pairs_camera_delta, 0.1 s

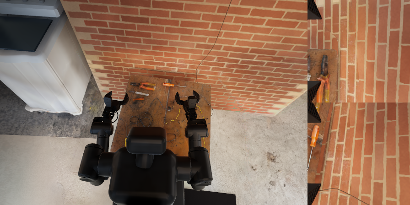R 222 -83 1348, -11 -71 69, 99 -9 6, 108. L -250 -77 1394, 17 -67 73, 99 13 -11, 108. Camera 1319, 0 -50 -87

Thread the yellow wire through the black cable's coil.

R: position x=-3 y=+6 z=+1 rotation rx=-1.3 ry=+0.4 rz=-3.5 | L: position x=+4 y=+5 z=-1 rotation rx=-0.9 ry=+0.7 rz=+2.3 grip=-5
